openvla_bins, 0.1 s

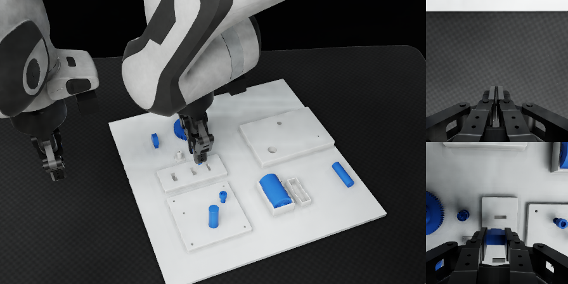R -27 12 878, 8 71 70, 37 63 -69, 20. L -240 41 782, 0 70 72, 36 67 -65, 1. Camera 700, 0 -70 -72

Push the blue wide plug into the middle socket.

127 130 129 128 128 128 1 128 128 128 128 128 128 0
